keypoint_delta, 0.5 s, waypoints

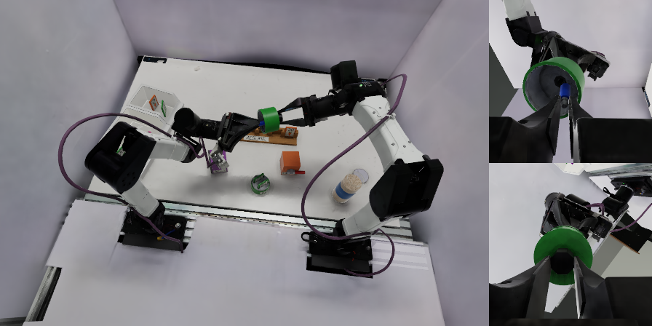R 119 597 465, -85 52 11, 24 55 -80, 24. L 45 615 450, 96 -13 -25, 17 97 16, 11. Camera 891, 2 88 47, 100 -2 0

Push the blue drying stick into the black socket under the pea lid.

R499498499503510477492484515 L497505509500493501505514508
